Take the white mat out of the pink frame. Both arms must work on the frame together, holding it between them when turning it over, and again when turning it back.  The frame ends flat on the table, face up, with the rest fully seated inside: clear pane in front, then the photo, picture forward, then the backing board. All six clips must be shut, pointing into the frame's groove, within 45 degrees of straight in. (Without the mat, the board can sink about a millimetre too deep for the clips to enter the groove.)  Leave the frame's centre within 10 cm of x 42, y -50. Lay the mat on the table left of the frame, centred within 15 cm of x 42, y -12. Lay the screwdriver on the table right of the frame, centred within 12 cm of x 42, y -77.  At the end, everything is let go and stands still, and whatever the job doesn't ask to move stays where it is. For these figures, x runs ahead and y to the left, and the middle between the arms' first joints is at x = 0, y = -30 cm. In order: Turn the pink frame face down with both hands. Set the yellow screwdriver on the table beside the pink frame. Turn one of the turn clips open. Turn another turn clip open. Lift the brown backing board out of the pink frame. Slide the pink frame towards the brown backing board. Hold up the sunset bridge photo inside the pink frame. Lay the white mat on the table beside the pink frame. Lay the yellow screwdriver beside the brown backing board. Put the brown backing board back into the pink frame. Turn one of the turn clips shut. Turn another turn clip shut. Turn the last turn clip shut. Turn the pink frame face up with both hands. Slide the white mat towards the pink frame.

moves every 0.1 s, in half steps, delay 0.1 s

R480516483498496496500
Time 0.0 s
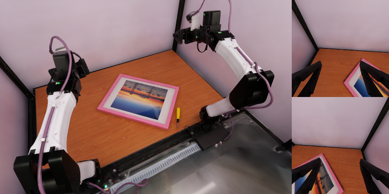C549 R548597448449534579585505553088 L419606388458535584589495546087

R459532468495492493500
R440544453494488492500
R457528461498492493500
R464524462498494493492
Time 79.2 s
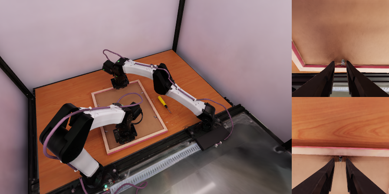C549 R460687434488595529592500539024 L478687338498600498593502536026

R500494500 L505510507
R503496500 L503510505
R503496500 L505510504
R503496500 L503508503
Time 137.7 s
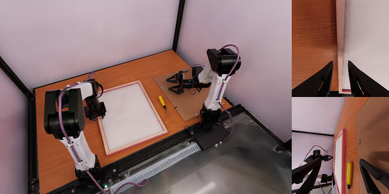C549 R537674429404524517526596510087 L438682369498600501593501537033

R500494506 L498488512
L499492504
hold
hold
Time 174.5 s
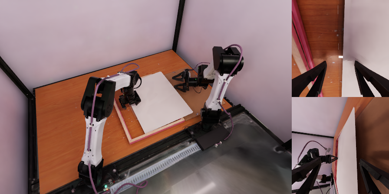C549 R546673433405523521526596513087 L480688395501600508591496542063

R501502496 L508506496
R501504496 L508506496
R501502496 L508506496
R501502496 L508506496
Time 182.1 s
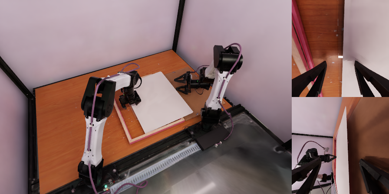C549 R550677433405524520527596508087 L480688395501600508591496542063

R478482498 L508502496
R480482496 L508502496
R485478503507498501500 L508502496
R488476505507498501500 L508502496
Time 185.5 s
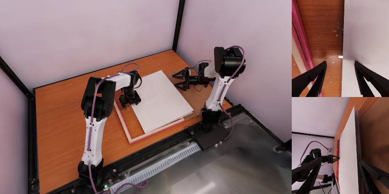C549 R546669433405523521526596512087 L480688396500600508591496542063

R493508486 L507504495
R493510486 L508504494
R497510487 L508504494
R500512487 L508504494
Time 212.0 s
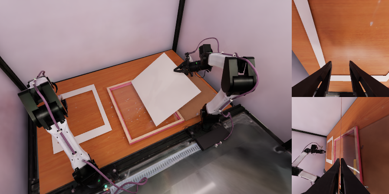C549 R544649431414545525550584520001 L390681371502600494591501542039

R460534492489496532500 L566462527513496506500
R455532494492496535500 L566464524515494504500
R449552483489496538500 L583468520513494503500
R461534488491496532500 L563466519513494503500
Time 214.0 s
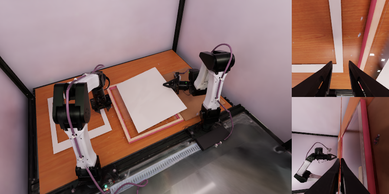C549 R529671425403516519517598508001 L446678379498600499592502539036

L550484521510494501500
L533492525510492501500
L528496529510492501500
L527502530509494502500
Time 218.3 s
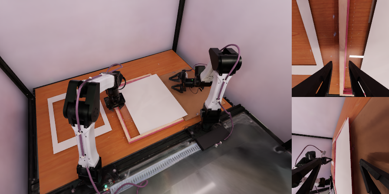C549 R543673435407527524530595512087 L460681385496600504591502541036

R534416481491478464479
R530428468489478454479
R529440456488480446469
R527452447486480442481
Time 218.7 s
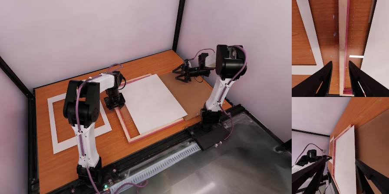C549 R547660438410539518542589519064 L460681385496600504591502541036

R522480448486486457488
R513498459486490473500
R510508472489494485500
R507504485494496492500
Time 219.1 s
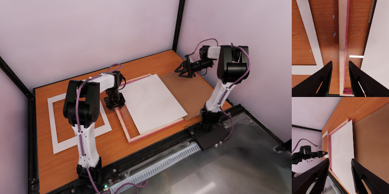C549 R550656433418556511558580519049 L460681385496600504591502541036

R505498494497498495500
R504496498
R503494503
R502494504
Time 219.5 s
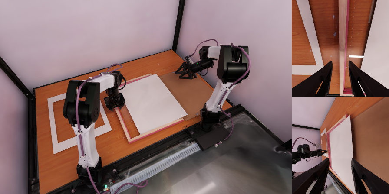C549 R551656431420559509560579517049 L460681385496600504591502541036

R502496504
hold
hold
hold
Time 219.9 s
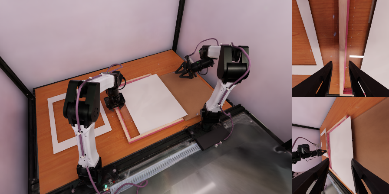C549 R551656432420559509560578518049 L460681385496600504591502541036

hold
L499510504
L498520509
L497526510
L498530512
L497530510
L496530507
L495530506
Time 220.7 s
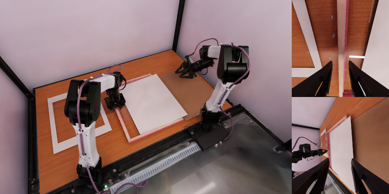C549 R551656432420559509560578518049 L461683386496600504591502541036

L496532505
L494532500
L495530496
L494526492
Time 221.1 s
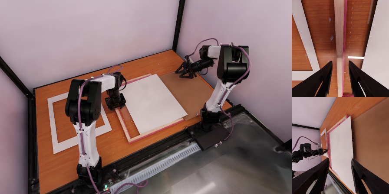C549 R551656432420559509560578518049 L461685387496600506591501542036

L494524492
L494522492
L494522492
L495520493
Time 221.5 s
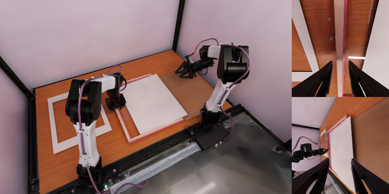C549 R551656432420559509560578517049 L461686387496600506591501542036

L497512495
L498504499
hold
hold
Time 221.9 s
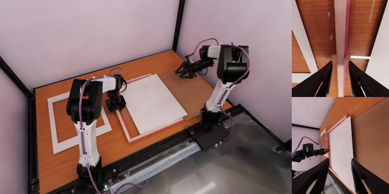C549 R551656432420559509560578517049 L461688386496600504591502541036

L500498500501500498464
L500498500501500498464
L500498500501500498482
L500498500500500500486
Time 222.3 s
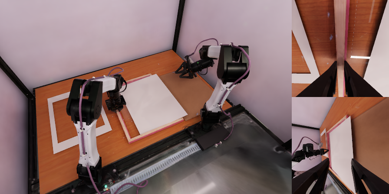C549 R551656432420559509560578518049 L461688386496600504591502541015

L500498500500500500486
L500498500500500500486
L498498499505500488490
L497498497510500479490
L494496498513500472490
L496496499513500466490
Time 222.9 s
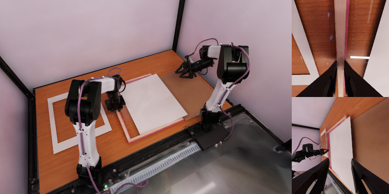C549 R551656432420559509560578518049 L460688386500600507591498541015

L500496503515500463490
L505496504515502460490
L500496500516500459490
L494496498516500459490
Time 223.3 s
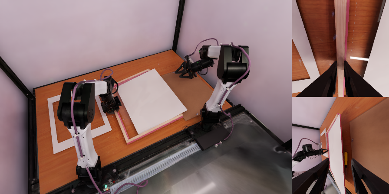C549 R551656432420559509560578518049 L458688385514598513590482540015

R490510487500496484500 L485496493516498459490
R482518475500492469500 L475496489517498462490
R477526462500488453500 L470496486517498462490
R478528455502488444500 L469498481515498463490
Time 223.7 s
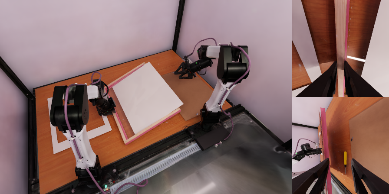C549 R549657430423564506564575519049 L455688384532592522584462539015

R489532454503490440500 L469498481515500463490
R496536455502494439500 L471498481515500463490
R500542453499496436500 L483498486511502475490
R501542452497496435500 L495498491506502484490
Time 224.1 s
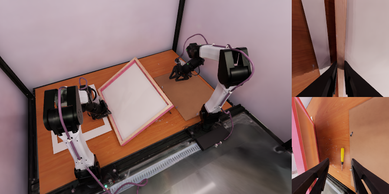C549 R543660425441580502577557528049 L449687382546584530575446538015

R504542451498496433500 L507498495502502491490
R506538455501498433500 L508498496502502491490
R504536461502498436500 L508498496502502491490
R501538467503500437500 L508498496501502493490
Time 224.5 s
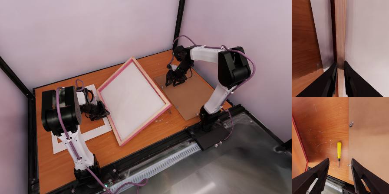C549 R538665417464593498588534534049 L448687381548582531573443537015

R495548472502502447500 L510498498501502493490
R493548474503504456500 L508498499500502494490
R494542479504506467500 L508498499500502494490
R502526491506506477500 L507498498500502494490
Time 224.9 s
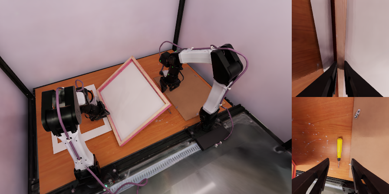C549 R534672411484599495591516537049 L448687381548582531573443537015

R501522498508506481500 L507498498500502494490
R500520503509504484500 L507498498
R496522499507502482500 L506498500
R496520499507502485500 L506498500
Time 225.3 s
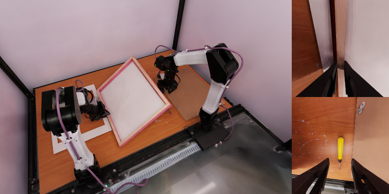C549 R532675409491599495593510536049 L448687381549581531573442536015

R496514502507502488500 L504498501
R497512503507502488500 L503498500
R497512503507500488500
R497514503507500488500
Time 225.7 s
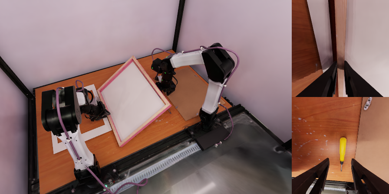C549 R530678408494600495593507536049 L449687381550581531573442536015

R502510504507500488500
R505504507508500491500
R506500508508500491500 L500498503
R509498508509500492500 L500498503
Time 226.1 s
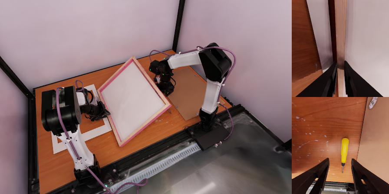C549 R528680407496600495593506537049 L449687381550581531573441536015

R509500508508500491500 L500498503
R510500506506500492500
R509500505505500494500
R509500502504500495500
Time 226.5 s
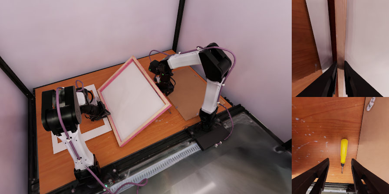C549 R529679408498600497593503537049 L449687381550581531573441536015

R506500500
R504500498
R503500497
R503500497
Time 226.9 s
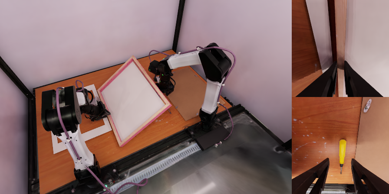C549 R529679408499600499593501537049 L449687381550581531572441536015

R503500497
R503500497
R503500497
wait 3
R505516497
R507530495500502500500
R509540495
R507540498
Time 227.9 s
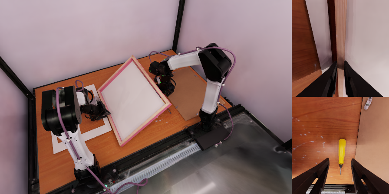C549 R530681407500600498593501537049 L449687381551580531572441536015

R502532504
R500530506
R500530506
R500534503
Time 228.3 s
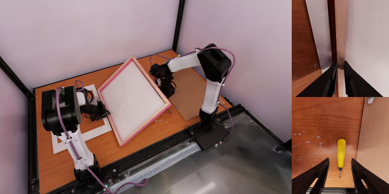C549 R530684407499600499593501537049 L449687381551580531572441536015

R502534501
R502534501
R502526504
R502520504
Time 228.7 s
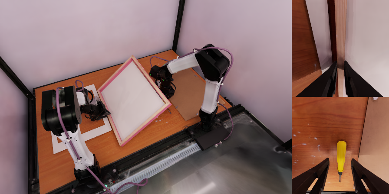C549 R530687407499600499593501537049 L449687381551580531572441536015

R503516503
R504514501
R504514501
R506512500
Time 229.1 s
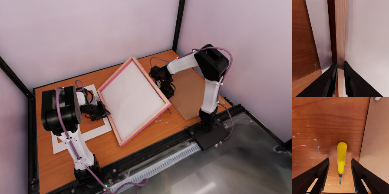C549 R530688407499600500593501537049 L449687381551580531572441536015

R503508500
R501504498
hold
hold
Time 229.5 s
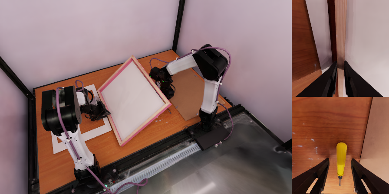C549 R530690407499600499593501537049 L449687381551580531572441536015

R500500500500502500460
R500500500500502500460
R500500500498502499467
R500500500498500499483
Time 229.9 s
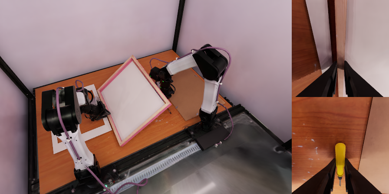C549 R530690407499600499593501537018 L449687381551580531572441536015

R500500500500500500483
R500500500500500500483
R502470501
R502440501
R499438504
R501428524503490503490
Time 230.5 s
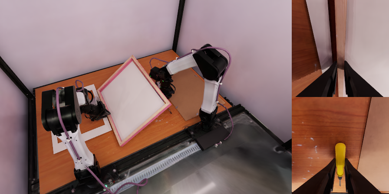C549 R531688407501600498593500537018 L449687381551580531572441536015

R508430538506482502490
R518444559507466501490
R525458573510452501490
R527470583511442499490
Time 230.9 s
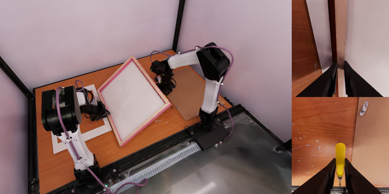C549 R532682413500600499591501541018 L449687381550581531572441536015

R527480586511436496490
R525486589511432496490 L498500499495502512490
R525486589511430496490 L498502499490502521490
R522484592513430497490 L497502500486500530490
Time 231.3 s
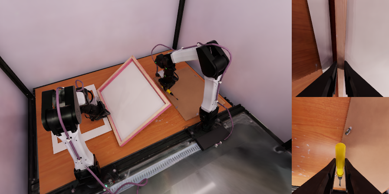C549 R537681425501600503579498561018 L448687381549582530573443537015

R522482595513430497490 L500504497483500536490
R520482595513430497490 L501504496482498537490
R520482595513430497490 L500504494481498539490
R518482596515430497490 L500504494481498539490
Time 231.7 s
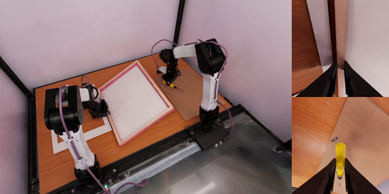C549 R542681438501600505560495580018 L449687382536590523581457540015

R518482596515430497490 L501502496481498539490
R520482598515430497490 L503502500481496539490
R517482601516430500490 L503502503482496540490
R519480602516432500490 L500502500485496534490
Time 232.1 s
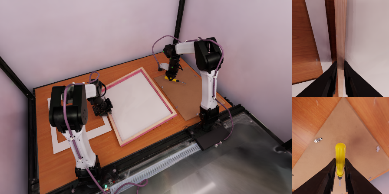C549 R546681451500600509535492593018 L450687381519597514588477542015

R516480599516432500490 L496502499488496529490
R516480597516432500490 L491502498489496525490
R514480592513430500490 L493502499491496524490
R514480590513430500490 L494502500491496524490
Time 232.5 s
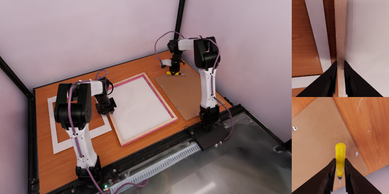C549 R551681465499599514509486599018 L451688382506600508590491543015

R514480590510430501490 L496502502491496524490
R516482584510432501490 L496500502493496518490
R514482580508432499490 L494500500497498513490
R507484550504448501490 L490500497499498510490
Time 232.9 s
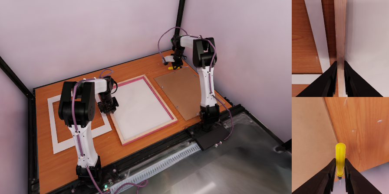C549 R555681480496598519482481597018 L452688383499600505590499543015

R503496537504454501490 L488502495498498509490
R498506524503460503490 L488502495498498509490
R495506522503468503490 L488502495498498509490
R492508519505476504490 L490502494498498509490
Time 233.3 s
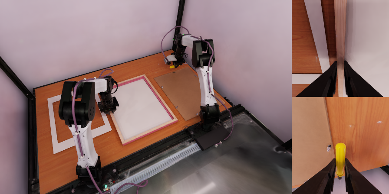C549 R557683486494598518464481591018 L452688383499600505590499543015

R493506515505484504490 L491502495498498509490
R490502512506488505490 L491502495499500507490
R490504512506490505490 L490500497499500507490
R491510511506492505490 L490502497499500507490
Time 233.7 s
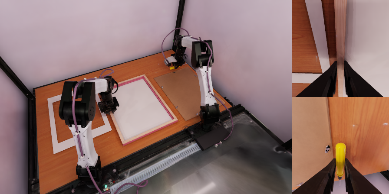C549 R557686487493598518459481589018 L452688383498600504590500544015

R492516506503494505490 L490500497
R492518506503494505490 L491500498
R492516506503494505490 L491500498
R492508506503494505490 L491502498
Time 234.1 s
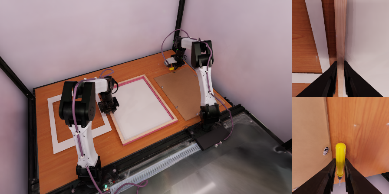C549 R557689488493598518459481589018 L452688383498600504590500544015

R492502506503494505490 L491502498
R492498506503494505490 L491502498
R492496506503494505490 L491500498
R493496505503494505490 L491502498
